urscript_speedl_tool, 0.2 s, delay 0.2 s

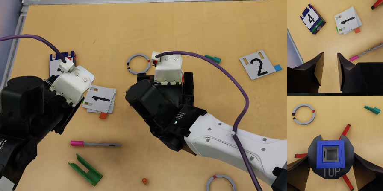R -17 751 374, 4 50 86, 100 0 -4, 76. L -253 663 310, 16 64 75, 77 39 -50, 28. Camera 854, -9 90 43, 99 10 0

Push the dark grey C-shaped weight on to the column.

speedl(in_tool([-0.015, 0.003, 0.010, 0.00, -0.01, 0.00]), a=5) # right
rq_move(67) # right
speedl(in_tool([0.000, 0.000, 0.000, 0.00, 0.00, 0.00]), a=5) # left
rq_move(169) # left
